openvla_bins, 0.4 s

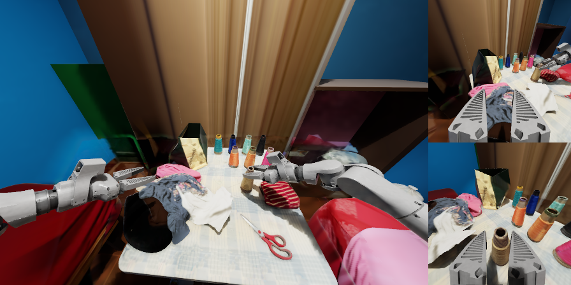R 193 161 665, -58 17 80, 71 -39 59, 70. L -292 136 516, 49 -3 87, 83 31 -46, 76. Base. Camera 658, 0 -83 -56

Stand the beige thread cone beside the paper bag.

128 123 131 131 129 128 99 128 128 128 128 128 128 164 128 128 128
